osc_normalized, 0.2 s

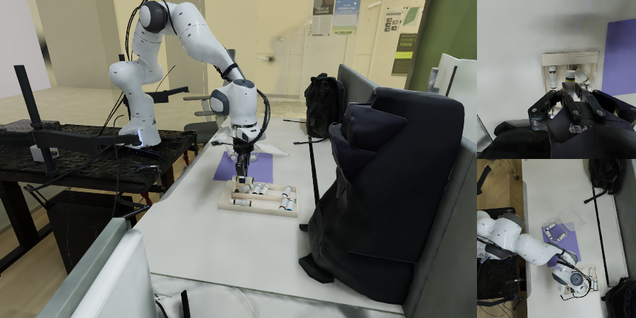R 540 -314 95, -1 2 -100, 6 100 2, 22. Camera 682 -1194 570, -16 90 -41, 98 18 0

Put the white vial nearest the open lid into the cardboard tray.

[-0.001, -0.011, -0.105, 0.000, 0.005, -0.002, 1.00]
